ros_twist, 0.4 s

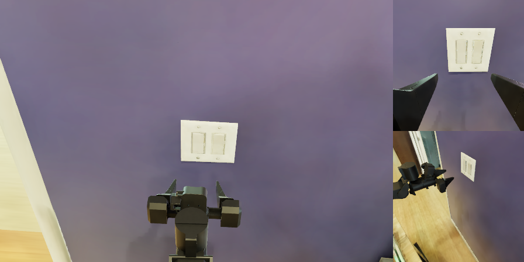R 501 -98 351, 98 -21 -4, -21 -98 -1, 85. Camera -122 11 1096, 72 -12 -68, -16 -99 1

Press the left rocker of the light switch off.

finished: true
